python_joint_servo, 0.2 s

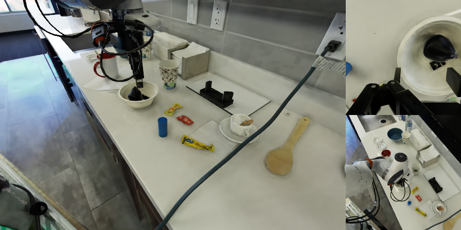R joints -1 -3 -2 -143 -2 140 40, 465 -28 113, -1 -1 -100, 65 76 -1, 63. Camera 80 -399 393, 66 40 -64, 51 -86 0
arm.servo_j([-0.018, -0.053, -0.041, -2.491, -0.034, 2.447, 0.694])
arm.gripper.move(0.063)

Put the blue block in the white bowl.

arm.servo_j([-0.070, -0.105, -0.092, -2.563, -0.035, 2.473, 0.679])
